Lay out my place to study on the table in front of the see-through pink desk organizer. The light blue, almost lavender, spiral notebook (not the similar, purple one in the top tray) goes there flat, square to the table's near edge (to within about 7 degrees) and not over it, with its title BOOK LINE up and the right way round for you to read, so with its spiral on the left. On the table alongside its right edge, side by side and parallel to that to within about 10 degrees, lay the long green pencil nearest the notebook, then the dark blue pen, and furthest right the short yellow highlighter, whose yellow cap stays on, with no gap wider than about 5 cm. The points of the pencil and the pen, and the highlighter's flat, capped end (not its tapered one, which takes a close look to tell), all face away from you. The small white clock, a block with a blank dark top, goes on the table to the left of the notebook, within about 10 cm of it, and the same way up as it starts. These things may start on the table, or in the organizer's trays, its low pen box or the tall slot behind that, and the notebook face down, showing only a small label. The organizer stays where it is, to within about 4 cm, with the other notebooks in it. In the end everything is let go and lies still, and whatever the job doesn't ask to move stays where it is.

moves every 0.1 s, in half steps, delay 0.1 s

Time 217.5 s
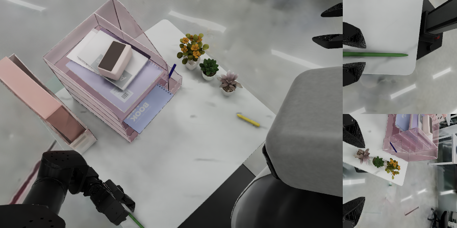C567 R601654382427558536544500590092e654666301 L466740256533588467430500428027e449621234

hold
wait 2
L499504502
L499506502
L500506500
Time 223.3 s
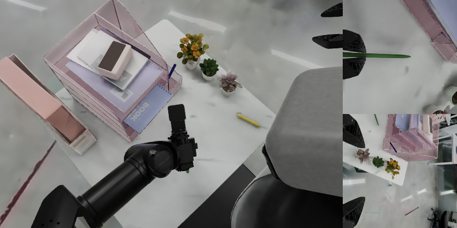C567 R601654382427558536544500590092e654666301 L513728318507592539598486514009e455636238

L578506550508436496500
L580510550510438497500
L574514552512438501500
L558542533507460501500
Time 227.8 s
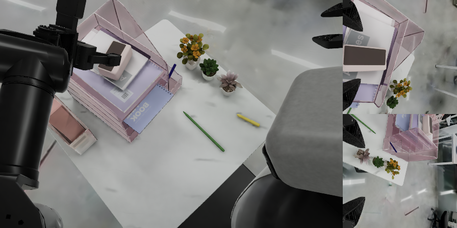C567 R601654382427558536544500590092e654666301 L453659364523577560593500464089e453596247

hold
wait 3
L507516508
L515532514
L521564519498502499500
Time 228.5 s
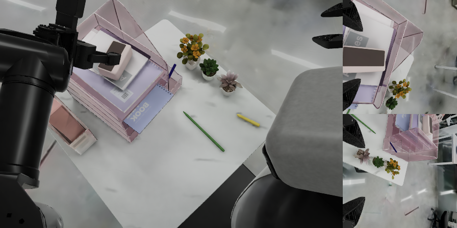C567 R601654382427558536544500590092e654666301 L453660366522577560593501465089e454597247

L522584524
L515584519
L510572513
L502548507
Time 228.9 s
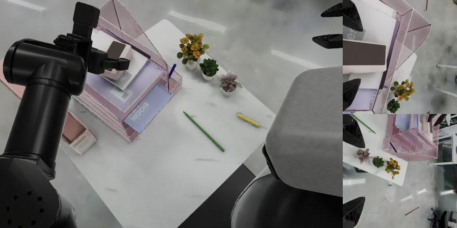C567 R601654382427558536544500590092e654666301 L456673370523577560593500463089e455603252

L502536501
L502518501500500500460
L501510498500500500460
L501504498500500500460
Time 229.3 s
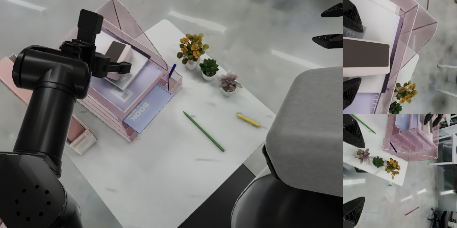C567 R601654382427558536544500590092e654666301 L456679371523577560593500464079e456606253

L501504498500500500469
L500504497498500499476
L500504497498500499476
L498504499500500500476
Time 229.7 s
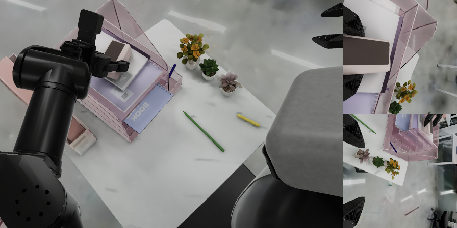C567 R601654382427558536544500590092e654666301 L457679371524577560593500463065e456606253

L501480498
L501456498
L499438502
L498432506
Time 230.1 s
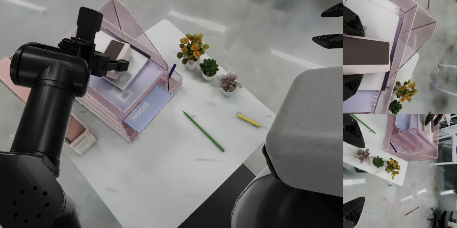C567 R601654382427558536544500590092e654666301 L457675370523577559593500463065e455604253

L499456504
L500478503
L500494500
L500494500
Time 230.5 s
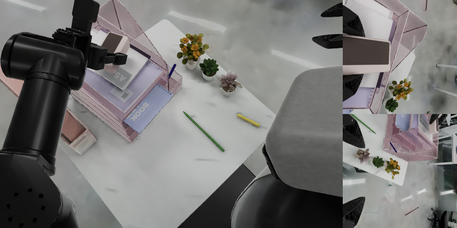C567 R601654382427558536544500590092e654666301 L457669371523577560593500463065e456601253

L499494502
L499494502
L499494502
L499496502
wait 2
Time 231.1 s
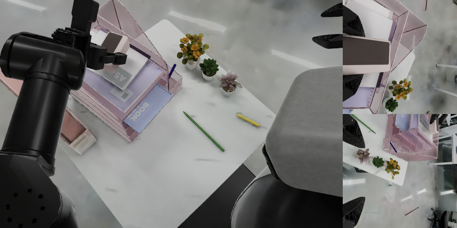C567 R601654382427558536544500590092e654666301 L457668371523577560593500463065e455600252

hold
L509496482498502499490
L519492462496506499490
L534488423494510501490
L547488394492514501490
L550490377492514501490
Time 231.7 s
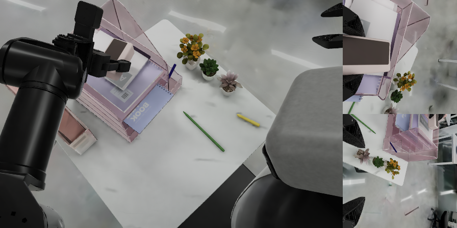C567 R601654382427558536544500590092e654666301 L462666360527578556591498459065e452598244

L548492376495514504490
L545502373496514502490
L544510372496512502490
L538530373498512503490
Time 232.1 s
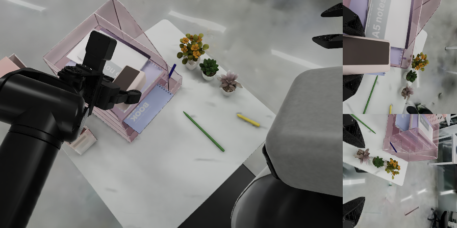C567 R601654382427558536544500590092e654666301 L471665335531581550587498450065e448596224

L534544377500514503490
L530570386500514500490
L527588397500512500490
L523610409498512499490
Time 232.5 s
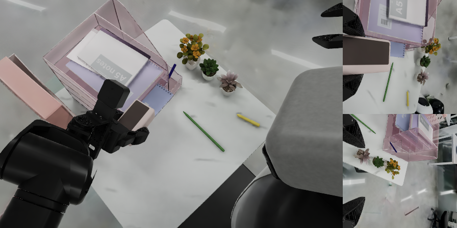C567 R601654382427558536544500590092e654666301 L477675313533581548582501442065e448601203

L518620421498512496490
L513628431499512494490
L511632437499512494490
L505636438499510494490
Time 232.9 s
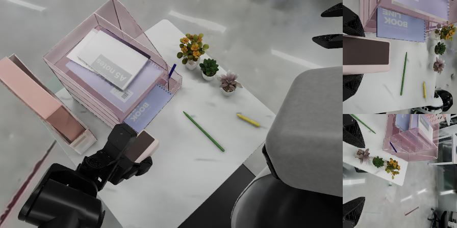C567 R601654382427558536544500590092e654666301 L479697300538580547576502435065e451610192

L502636438499512494490
L501634437499512492490
L502628438501512493490
L502616456498508496490
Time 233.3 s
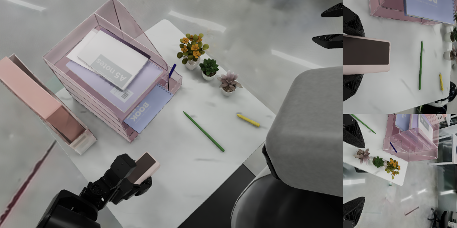C567 R601654382427558536544500590092e654666301 L478719291544577546570502429065e451617192

L504604472
L506570489
L507548491
L506522495500502500520
